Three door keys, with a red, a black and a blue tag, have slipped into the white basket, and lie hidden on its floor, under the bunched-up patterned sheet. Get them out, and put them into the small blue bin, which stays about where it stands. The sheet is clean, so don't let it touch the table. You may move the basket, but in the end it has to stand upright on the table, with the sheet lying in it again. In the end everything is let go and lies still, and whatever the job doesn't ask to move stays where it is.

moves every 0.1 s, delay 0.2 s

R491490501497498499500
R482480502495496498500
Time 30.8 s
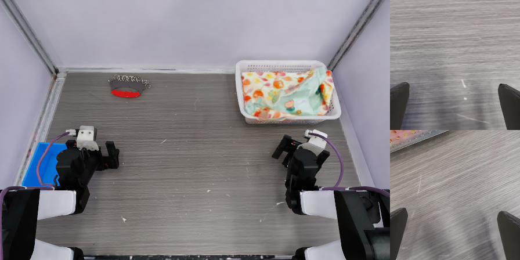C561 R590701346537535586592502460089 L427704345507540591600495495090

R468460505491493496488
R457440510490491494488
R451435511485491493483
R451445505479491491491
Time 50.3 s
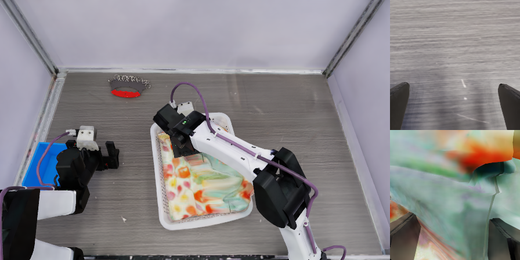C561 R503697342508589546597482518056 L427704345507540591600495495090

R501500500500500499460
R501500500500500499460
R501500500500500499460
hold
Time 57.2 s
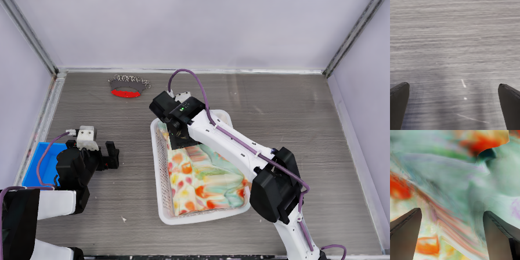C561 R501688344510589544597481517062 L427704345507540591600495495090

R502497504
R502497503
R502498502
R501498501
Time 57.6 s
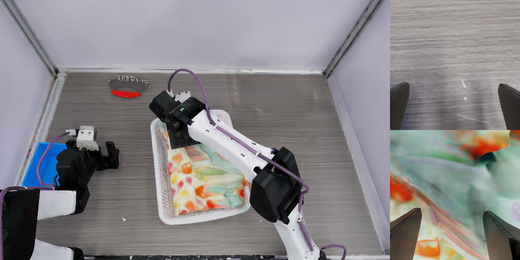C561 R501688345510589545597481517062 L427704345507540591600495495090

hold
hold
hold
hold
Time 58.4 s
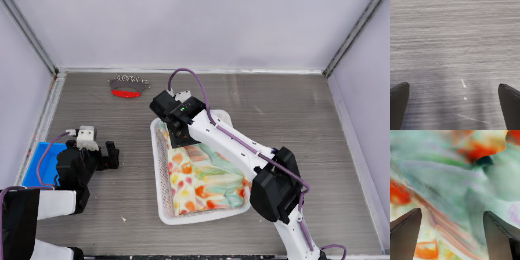C561 R502689345510589545597480517062 L427704345507540591600495495090

R502515501
R501513503
R500512504502500503500
R500515504
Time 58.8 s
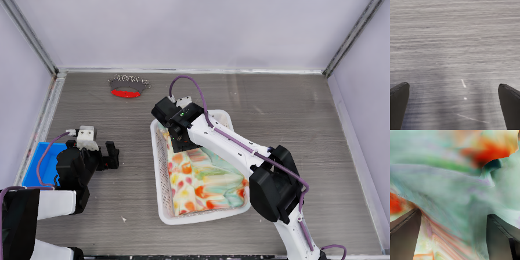C561 R503695344512589544596479517062 L427704345507540591600495495090

R501514504
R501513503
R501511503
R501510503
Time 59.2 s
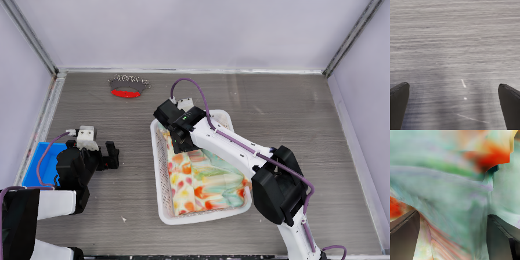C561 R503696345509588546597481517062 L427704345507540591600495495090

R501510502
R501510502
R501510502
R501509502
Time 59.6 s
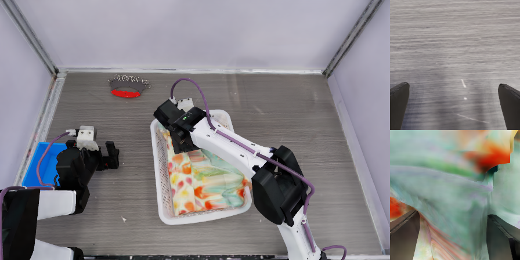C561 R503696345509588547597481517062 L427704345507540591600495495090

R502508502
R502507502
R502506502
R502506502
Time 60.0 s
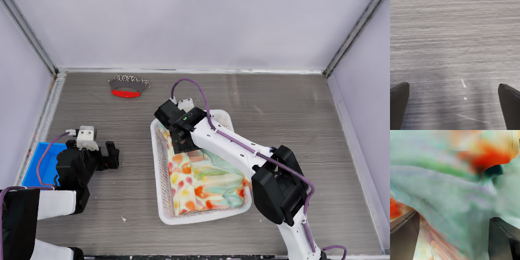C561 R503697345508588546597482518062 L427704345507540591600495495090

R501506501
R501506500
R501506500
R501505500
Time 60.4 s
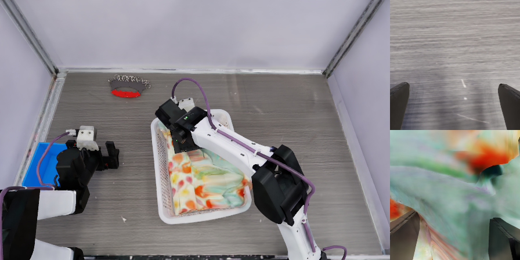C561 R503697345508588546597482517062 L427704345507540591600495495090

R501505500
R501505500
R501505500
R501505500500500498460
R501505500500500498460
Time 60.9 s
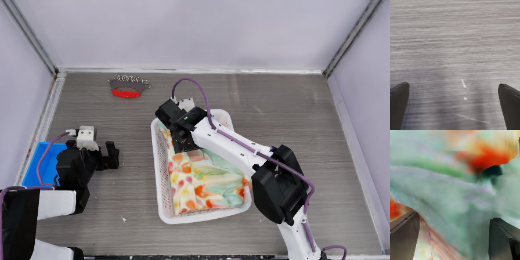C561 R503697345508588546597482517062 L427704345507540591600495495090

R501505500500500498460
R501503499500500498460
R501502499500500498460
R500502499500500499460
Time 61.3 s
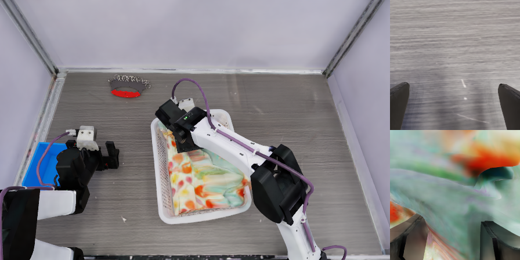C561 R503698346508588546597482517045 L427704345507540591600495495090

hold
hold
hold
hold
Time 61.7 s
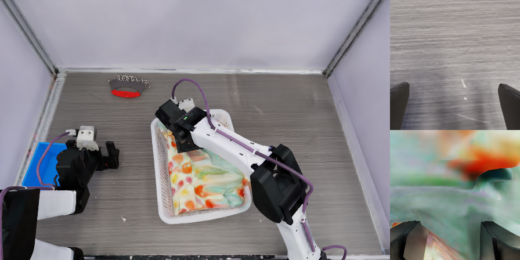C561 R503698346509588546597482517045 L427704345507540591600495495090

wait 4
R500492498
R500482498
R500473498501499499490
R500463497
R500455497
R499449497503499501490
R499448497503499501490
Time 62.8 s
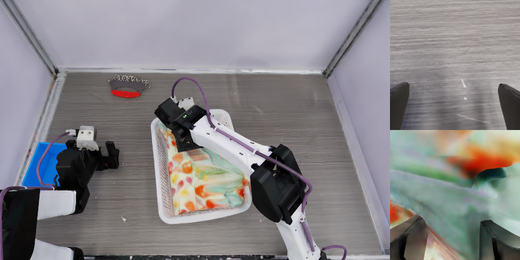C561 R504696346510589545597480517044 L427704345507540591600495495090

R498447497504499501490
R498445497504499502490
R498445496505499502490
R499456495504499501490
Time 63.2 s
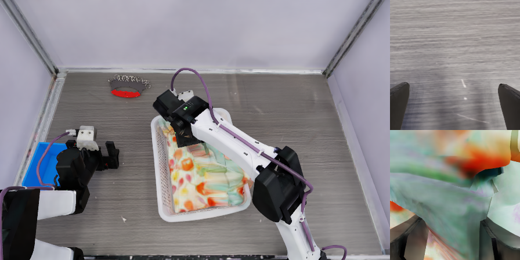C561 R504687346510589545597480517044 L427704345507540591600495495090

R500466494503499501490
R500474494503499500490
R500477494
R499477494503499501490
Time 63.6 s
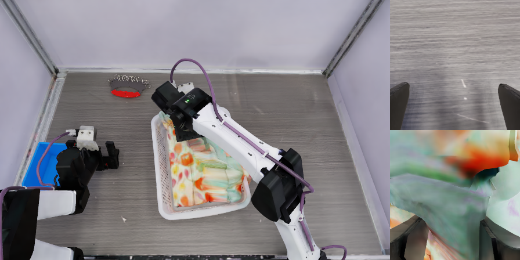C561 R504681347510588546597480516044 L427704345507540591600495495090

R499476495503499501490
R499477495503499502490
R498480496503499502490
R498486496
